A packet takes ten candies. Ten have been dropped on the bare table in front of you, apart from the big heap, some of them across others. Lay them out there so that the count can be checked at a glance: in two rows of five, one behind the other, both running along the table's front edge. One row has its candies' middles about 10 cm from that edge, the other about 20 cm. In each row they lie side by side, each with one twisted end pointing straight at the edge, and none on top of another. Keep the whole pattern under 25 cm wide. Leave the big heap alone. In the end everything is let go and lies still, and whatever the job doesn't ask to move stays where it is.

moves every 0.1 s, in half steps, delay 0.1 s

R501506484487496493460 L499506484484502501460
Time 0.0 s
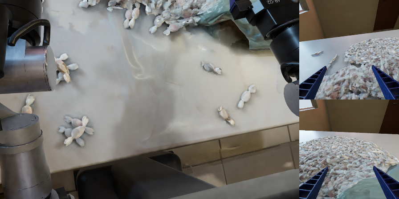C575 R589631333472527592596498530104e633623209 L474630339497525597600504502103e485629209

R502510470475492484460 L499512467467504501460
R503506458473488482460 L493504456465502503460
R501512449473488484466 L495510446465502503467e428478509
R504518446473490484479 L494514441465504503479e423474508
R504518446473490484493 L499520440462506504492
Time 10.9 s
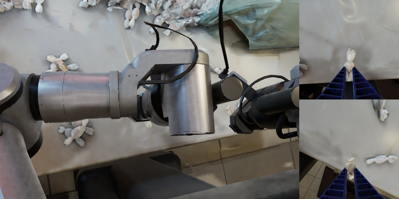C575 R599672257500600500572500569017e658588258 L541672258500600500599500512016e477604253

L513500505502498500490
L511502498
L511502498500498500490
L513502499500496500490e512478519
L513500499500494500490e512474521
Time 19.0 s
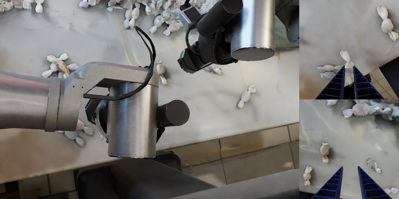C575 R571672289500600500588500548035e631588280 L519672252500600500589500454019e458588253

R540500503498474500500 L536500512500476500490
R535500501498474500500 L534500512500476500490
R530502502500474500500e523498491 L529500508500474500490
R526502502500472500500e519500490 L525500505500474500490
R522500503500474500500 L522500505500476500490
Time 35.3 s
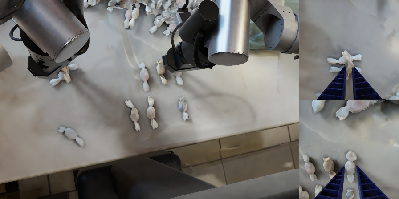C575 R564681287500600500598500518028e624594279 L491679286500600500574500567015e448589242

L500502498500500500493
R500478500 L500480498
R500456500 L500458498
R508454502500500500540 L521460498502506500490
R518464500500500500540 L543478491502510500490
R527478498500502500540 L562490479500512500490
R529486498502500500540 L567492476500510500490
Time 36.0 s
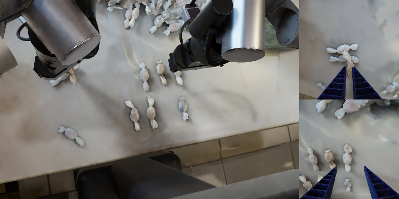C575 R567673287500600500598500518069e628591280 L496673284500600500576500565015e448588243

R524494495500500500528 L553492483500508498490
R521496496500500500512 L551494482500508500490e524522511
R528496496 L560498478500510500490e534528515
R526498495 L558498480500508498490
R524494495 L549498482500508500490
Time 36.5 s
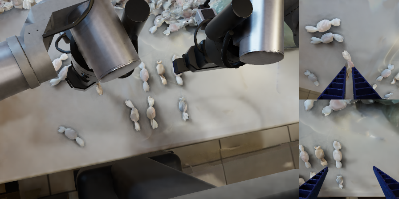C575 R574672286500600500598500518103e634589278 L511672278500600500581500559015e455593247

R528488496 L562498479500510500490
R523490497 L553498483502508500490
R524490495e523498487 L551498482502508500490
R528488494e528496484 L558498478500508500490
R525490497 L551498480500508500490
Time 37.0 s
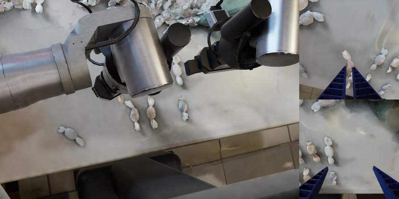C575 R580670285500600500598500518103e640587276 L525672273500600500584500554015e464597252

R528488496 L548498484500508500490e537496526
R534484493 L560498480500510500490e547494531
R538484494 L557498482502512500490
R536484493 L548500484502512502490
R536484493 L542500487500512502490
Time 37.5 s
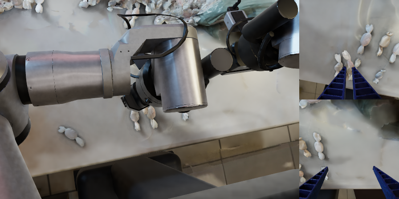C575 R589666284500600500598500518103e648582272 L540672267500600500589500546015e475598257

R538484494 L539498488500510500490
R536486495 L533498489502510500490e533486519
R532486495 L531500488502510500490e532482521
R526488495 L526500493500512502490
R521490496 L524500493500512502490
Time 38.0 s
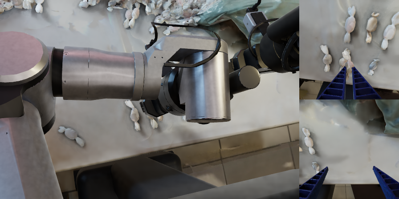C575 R598663283500600500598500518103e656576268 L550672263500600500593500537015e484597261

R519492496 L519498496502510500490
R519492496 L515498495500510500490
R515492497 L515500497500510500490e517482514
R513492497 L515500497500510500490e517480514
R509496498 L506498501502508502490
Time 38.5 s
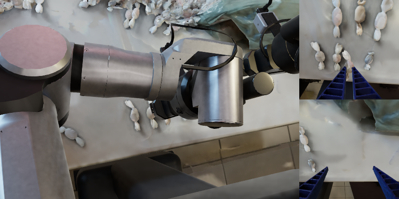C575 R603661283500600500598500518103e659573265 L555672261500600499596500528015e489595263

R509496498 L506498499502508500490
R511496498 L509500498500510500490
R511494498 L513500497500510500490
R511494498 L511500496500510500490
R507496497 L506498499500506500490
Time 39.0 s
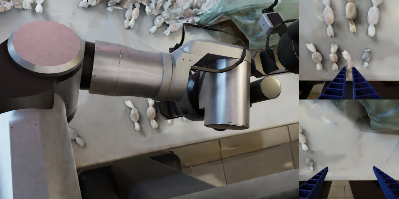C575 R605660282500600500598500518103e661570263 L557672261500600500598500519015e492594264

Le505488507
Le503488507
L497500503
hold
hold
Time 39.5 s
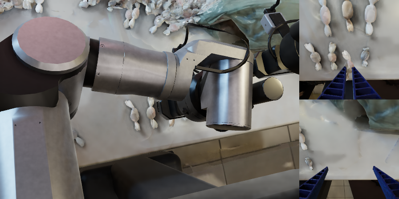C575 R606660282500600500598500518103e661570263 L558672260500600499598500518015e493593265

hold
L497520503
L497542503
L498542498
L501532496
L502520498
L500514498
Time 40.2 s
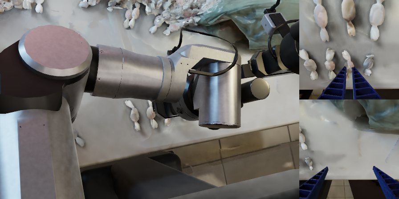C575 R606659282500600500598500518103e661570263 L557680261500600500598500518014e493595263

L502506498502500500516
L500502498500500500516
L501500496500502500511
hold
hold
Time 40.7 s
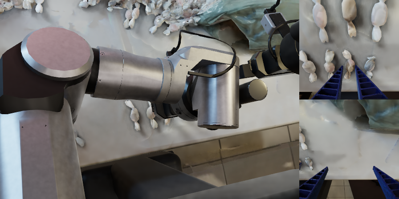C575 R606659282500600500598500518103e661570263 L557681261500600500598500518029e493596263

hold
L502478498
L500456498
L477456513500510498500
L450468522500520500500
L437482525500518500500
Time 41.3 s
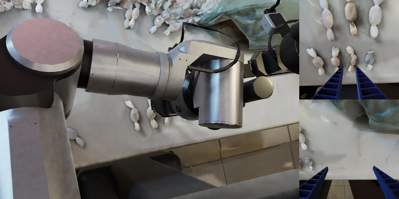C575 R606659282500600500598500518103e661570263 L553674262500600500599500512029e490592264

L438488523500514498500
L438494521500512500500
L439496519500514500500
L436498521500514500500
L436500521500514500500e445494480
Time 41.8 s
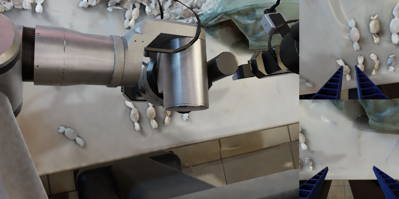C575 R606659282500600500598500518103e661570263 L536672269499600500600501498029e475587263

L437500519498514500500e448494476
L436500521498514500500
L447500519500512498500
L445500519500514498500
L439500519500520500500
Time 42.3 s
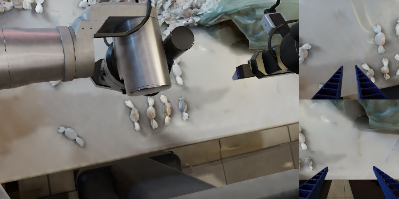C575 R606659282500600500598500518103e661570263 L520672274500600500599500483029e462583258

L442500522500520500500
L449500518500520500500
L454500515500520500500
L456502513500520500500
L460502514500518500500
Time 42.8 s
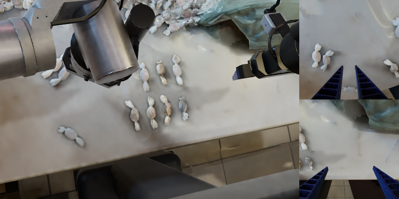C575 R606659282500600500598500518103e661570263 L507672279500600501593500463029e454578254

L465502511498518502500
L471500510500520502500
L475500511500520500500e488500487
L477500509500520500500e488502487
L478500508500520500500
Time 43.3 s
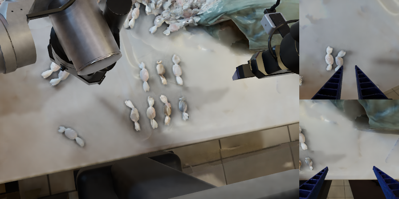C575 R606659282500600500598500518103e661570263 L499672281500600500584500445029e451576252

L482498508500520500500
L484500507500518500500
L490500506502512500500
L491500504500512500500
L489498506500520500500
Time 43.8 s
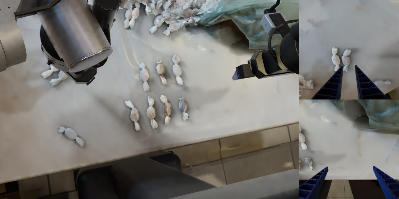C575 R606659282500600500598500518103e661570263 L495672283500600500573500432029e449576250

L486498507500520500500
L487500505500520500500
L493500505500510500500
hold
hold
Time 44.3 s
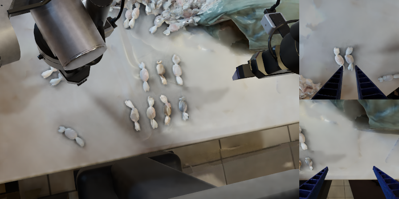C575 R606659282500600500598500518103e661570263 L493672283499600500563500422029e448575250

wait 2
L499506494502498498500
L497514485502494498500
L496532483498494500500
L500542492498494500500
L498538498
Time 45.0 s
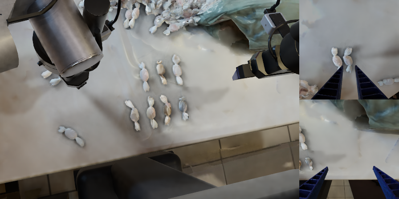C575 R606659282500600500598500518103e661570263 L493676282500600501565500424029e448576249

L497530497
L498520498
L498512498
L498506500500500500478
L498502498500500500478
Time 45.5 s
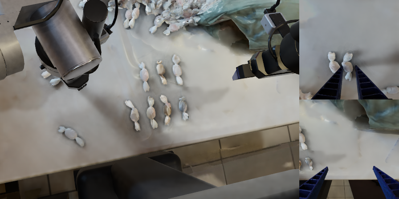C575 R606659282500600500598500518103e661570263 L493681282500600500567500425023e449580249

L498502498500500502490
L498502498500500502491
L500502498500500500491
L500500498500500500491
L500478498
L500456500
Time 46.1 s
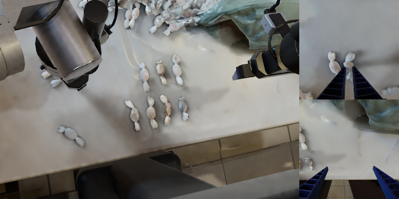C575 R606659282500600500598500518103e661570263 L492681281500600500567500425016e449580249

L517452506502490500490
L532460505502480500490
L551476501500478498490
L559486502500476498490
L561492501500478500490
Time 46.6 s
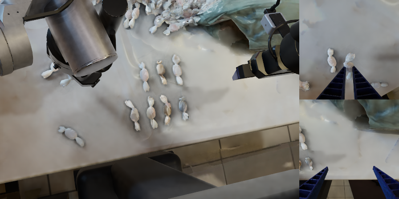C575 R606659282500600500598500518103e661570263 L499673281500600500577500437016e451577251

L559494502500478500490e535530520
L556498506502476500490e534530515
L553500501500476498490
L547498502500476500490
L542498505500476500490
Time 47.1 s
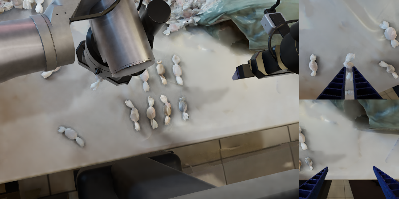C575 R606659282500600500598500518103e661570263 L514672281500600500590500456016e460583257

L540498505502476500490
L534498505502476500490
L530496504500478500490
L523496505500476500490
L522498503502474500490
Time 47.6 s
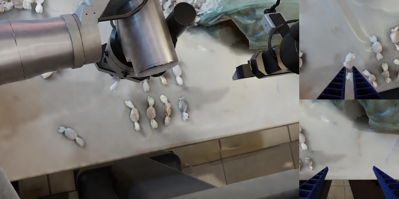C575 R606659282500600500598500518103e661570263 L524672281500600500597500477016e466586259

L520498502502474500490
L518498502500478500490
L514498503500478500490
L508500502500486500490e507514495
L508500502500484500490e505516495
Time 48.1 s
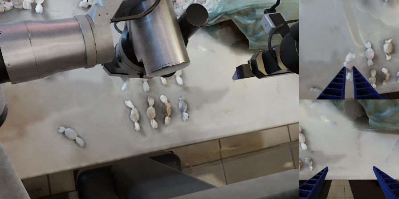C575 R606659282500600500598500518103e661570263 L528672281500600500600500498016e470588260

L512500501500478500490
L512498501500476500490
L510500502500476500490
L505500503500486500490
hold
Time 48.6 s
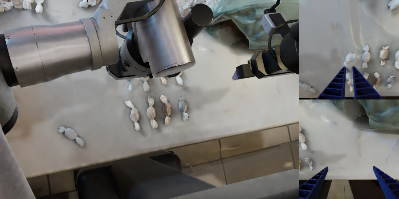C575 R606659282500600500598500518103e661570263 L531672281500600500599500517016e471591260

hold
hold
L500520502500486500490
L499542504500474500490
L498544500500484500490
L498536498
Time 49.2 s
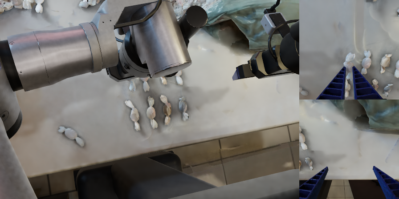C575 R606659282500600500598500518103e661570263 L531677282500600501596500528016e472594258

L500522498
L500512498
L500506500500502500514
L498502500500502500514
L500500500500500500510
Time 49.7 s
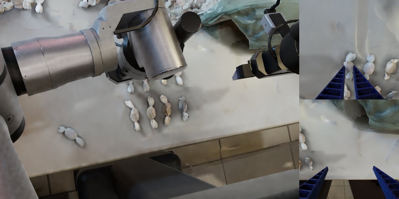C575 R606659282500600500598500518103e661570263 L531681282500600500596500528024e473596258

hold
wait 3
L500478500
L500456500
L490454492500494500507
L476464476500488500507
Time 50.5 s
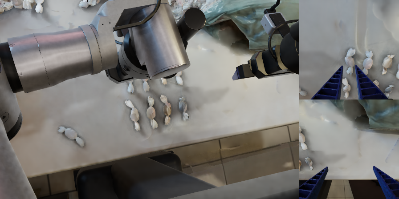C575 R606659282500600500598500518103e661570263 L530676281500600500596500530030e471594258

L461478461500486500500
L456488450500486498500
L472496467500494500500
L476498470500494500500
L460498459500488500500
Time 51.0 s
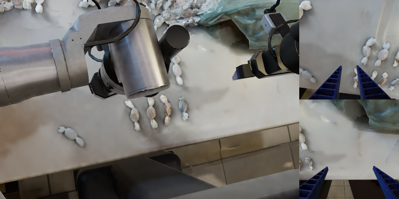C575 R606659282500600500598500518103e661570263 L521672272500600500592500540035e460592252

L450500446500486500500
L456498448500486498500
L461498453500486498500
L464498459500486500500
L469500465500486500500
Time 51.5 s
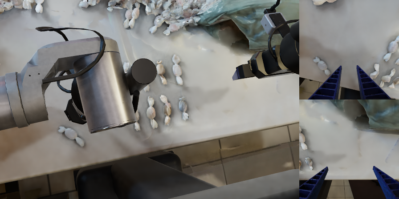C575 R606659282500600500598500518103e661570263 L510672260500600500585500552035e448590242

L472500469500486498500
L476498470500486498500
L477498473500486500500e477500462
L482498478500486500500e482502468
L483500482500484500500
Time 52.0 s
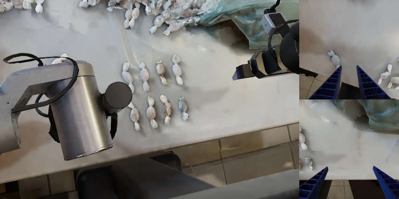C575 R606659282500600500598500518103e661570263 L503672252500600500577500563035e441588233

L485500486500486500500
L486498487500486500500
L488498487500486498500
L490498488500486498500
L493500494500492500500
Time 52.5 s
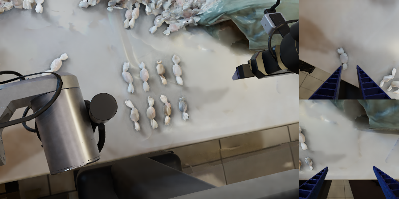C575 R606659282500600500598500518103e661570263 L499672248500600500568500574035e438587227

L495500495500492500500
L493498494502486500500
L491498492502486500500
L493498492500486500500
L497500497500492500500
